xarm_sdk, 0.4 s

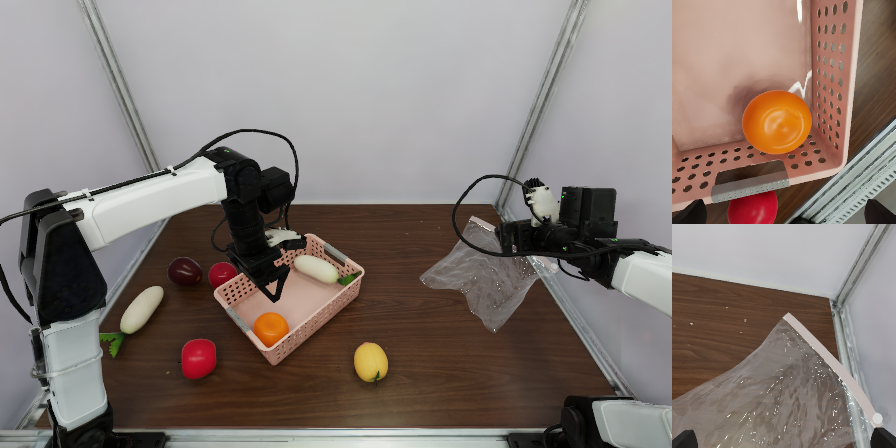R 362 -401 207, 87 -2 -49, 6 -99 15, 95. L 242 145 163, -16 -11 -98, -75 -63 19, 90. Camera -173 1 651, 78 0 -63, 0 -100 0
right.set_servo_cartesian([361.8, -400.6, 206.7, 162.8, -59.0, 18.4])
right.set_gripper_position(850)
left.set_servo_cartesian([241.9, 144.7, 162.8, 168.9, 0.9, -49.9])
left.set_gripper_position(804)

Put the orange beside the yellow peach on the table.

right.set_servo_cartesian([361.8, -400.7, 206.8, 162.8, -59.0, 18.4])
left.set_servo_cartesian([239.2, 147.6, 144.1, 168.9, 0.8, -49.5])
left.set_gripper_position(850)
